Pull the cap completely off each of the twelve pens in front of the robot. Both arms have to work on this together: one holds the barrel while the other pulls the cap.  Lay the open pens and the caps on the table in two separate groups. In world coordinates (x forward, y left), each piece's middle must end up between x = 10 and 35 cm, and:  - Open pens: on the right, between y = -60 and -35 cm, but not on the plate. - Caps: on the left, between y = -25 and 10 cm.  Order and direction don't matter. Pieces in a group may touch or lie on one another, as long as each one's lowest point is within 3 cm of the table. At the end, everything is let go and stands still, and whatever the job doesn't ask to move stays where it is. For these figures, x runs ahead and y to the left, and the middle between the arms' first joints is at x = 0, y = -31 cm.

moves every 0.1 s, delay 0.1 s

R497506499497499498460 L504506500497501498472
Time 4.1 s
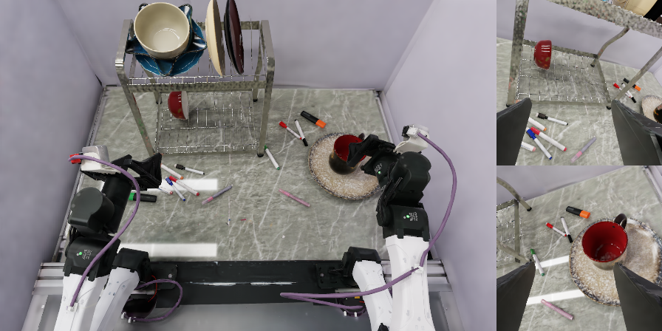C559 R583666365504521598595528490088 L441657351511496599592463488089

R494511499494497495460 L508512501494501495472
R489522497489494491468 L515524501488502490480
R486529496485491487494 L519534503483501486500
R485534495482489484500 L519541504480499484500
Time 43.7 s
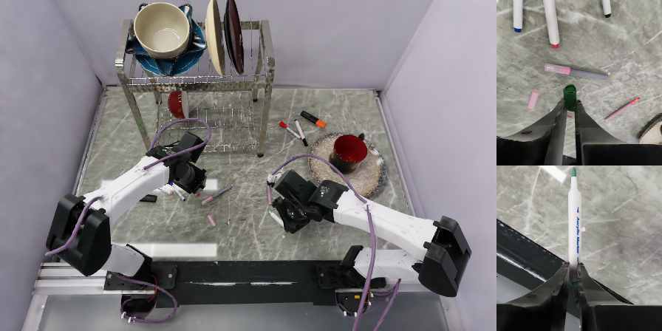C559 R532716326472593525583510554011 L467716355501597526556478580011

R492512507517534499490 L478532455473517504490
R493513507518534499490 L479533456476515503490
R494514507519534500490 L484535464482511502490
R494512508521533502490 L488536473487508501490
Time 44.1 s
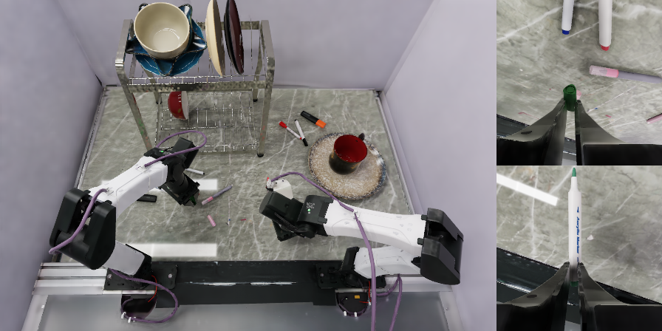C559 R529719324482590540593503536011 L461724346500600509565493576011

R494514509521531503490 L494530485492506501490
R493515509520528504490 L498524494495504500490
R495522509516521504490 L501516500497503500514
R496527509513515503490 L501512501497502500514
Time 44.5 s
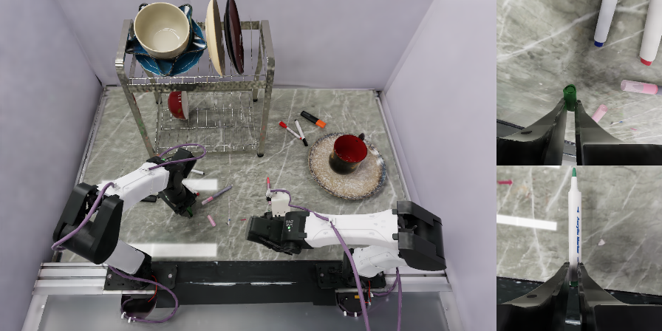C559 R525726323495583556599498512011 L459732342499600503568498573012

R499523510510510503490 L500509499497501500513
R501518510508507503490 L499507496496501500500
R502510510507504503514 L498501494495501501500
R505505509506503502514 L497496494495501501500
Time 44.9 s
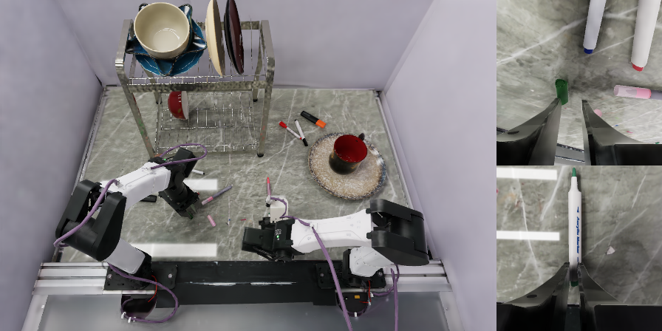C559 R524734324497581559600500505012 L460733343500600504568497573024

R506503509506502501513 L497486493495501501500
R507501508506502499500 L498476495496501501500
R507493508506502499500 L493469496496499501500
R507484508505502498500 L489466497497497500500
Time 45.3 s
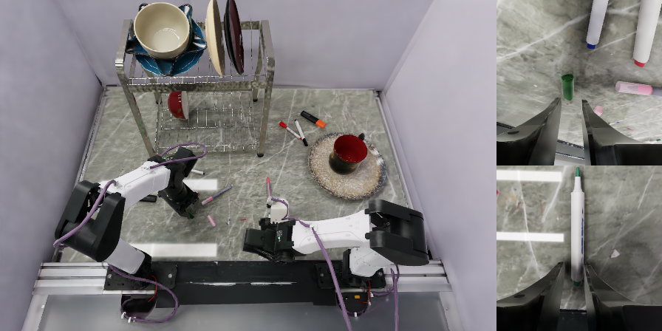C559 R523735324496580560600502505024 L460730343500600504568497573024

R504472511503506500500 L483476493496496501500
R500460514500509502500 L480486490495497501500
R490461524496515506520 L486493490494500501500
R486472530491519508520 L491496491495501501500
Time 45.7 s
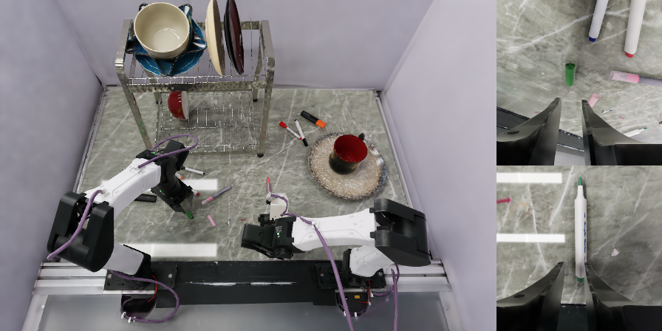C559 R520727327496580559600505500030 L456724344501600505564496577024

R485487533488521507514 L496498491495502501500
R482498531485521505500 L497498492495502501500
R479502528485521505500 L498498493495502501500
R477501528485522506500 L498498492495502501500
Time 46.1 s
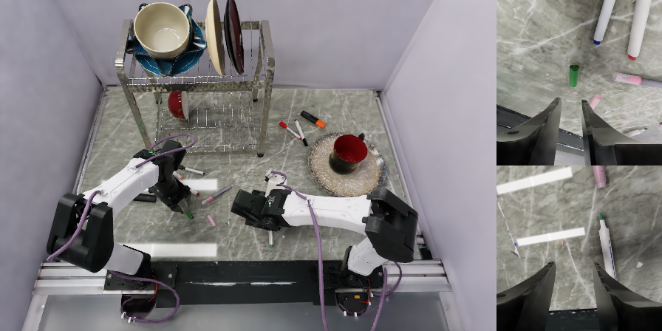C559 R513724339501587549597512477043 L455724343500600503564497577024

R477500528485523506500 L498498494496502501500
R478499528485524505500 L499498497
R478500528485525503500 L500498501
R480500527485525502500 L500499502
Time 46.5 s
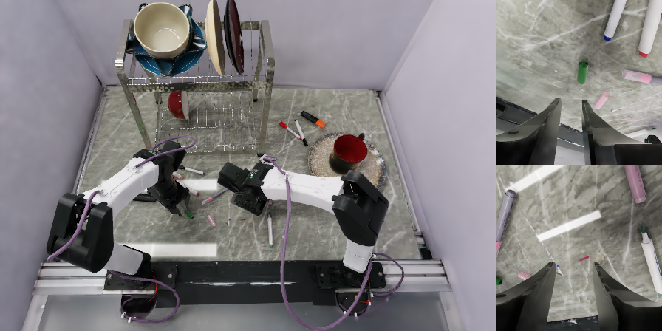C559 R502724350503593537588515455043 L455723341499600500566500576024

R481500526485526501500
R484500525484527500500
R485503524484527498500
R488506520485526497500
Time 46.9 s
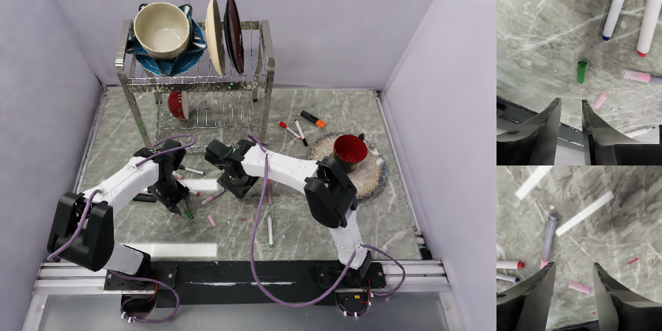C559 R491724362505597524574513434043 L455723342499600500566501575024

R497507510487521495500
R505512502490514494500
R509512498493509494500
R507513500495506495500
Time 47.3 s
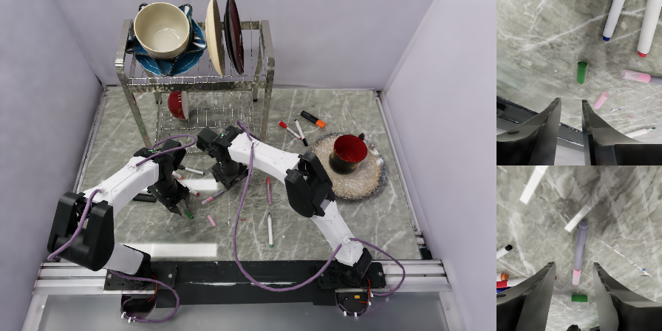C559 R487728366509599514564506423043 L454723342499600500566501575024

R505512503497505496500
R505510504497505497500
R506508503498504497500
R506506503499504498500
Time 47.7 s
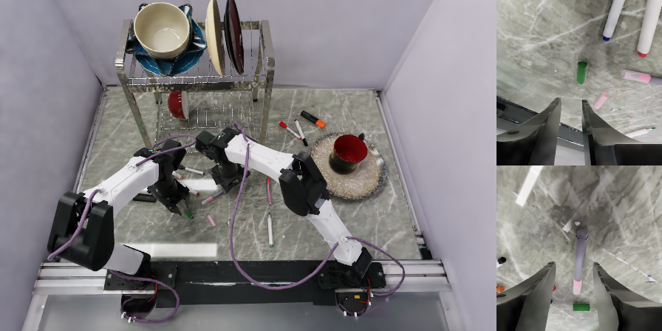C559 R486732367510599512562503422043 L454723342499600500566501575024

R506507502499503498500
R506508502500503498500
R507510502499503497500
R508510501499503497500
